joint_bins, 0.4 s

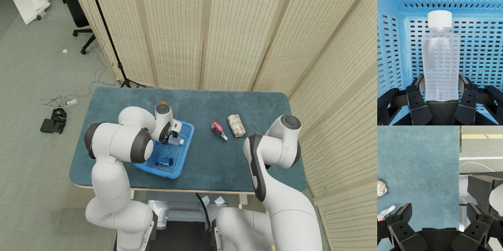R joints -6 -43 -8 -157 -6 113 35, 307 -332 296, -1 0 -100, -100 -1 1, 85. L joints -4 20 -7 -138 4 158 40, 483 146 33, 0 -1 -100, -99 16 0, 54. Camera -88 -5 1255, 48 2 -88, 8 -100 2

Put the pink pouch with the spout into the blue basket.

128 128 128 128 128 128 128 255 128 128 128 128 131 128 125 202
